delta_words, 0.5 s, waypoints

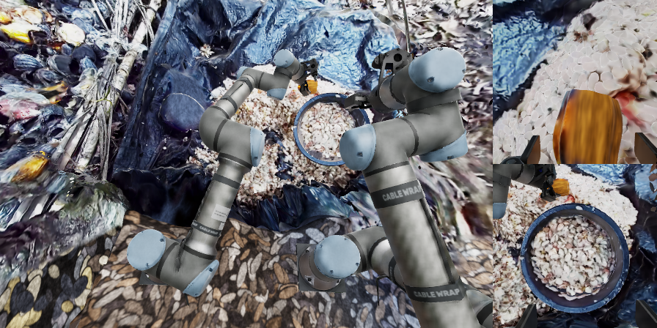R 339 573 512, 4 87 49, 100 -1 -7, 88. L 301 936 996, 52 78 34, 7 36 -93, 88. Camera 1099, -1 87 50, 100 1 0

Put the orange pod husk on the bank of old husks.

L right 2 down 3 away 2 tipaway 0 close 57
